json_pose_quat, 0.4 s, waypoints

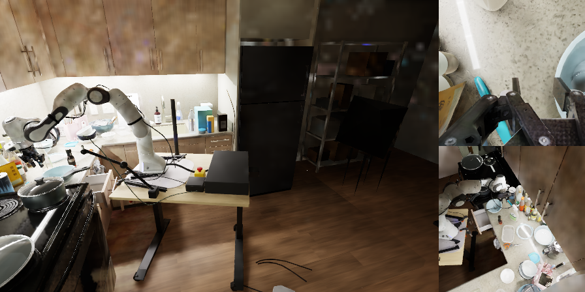R 608 269 126, 7 -26 -96, -99 -14 -3, 43. Camera -669 1399 792, 8 -92 -39, -100 -9 0
{"arm": {"position": [0.608, 0.269, 0.126], "rotation": [0.074, 0.748, -0.650, 0.111], "gripper": 0.043}}

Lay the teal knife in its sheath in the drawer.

{"arm": {"position": [0.665, 0.321, 0.100], "rotation": [0.026, 0.863, -0.480, 0.157], "gripper": 0.054}}
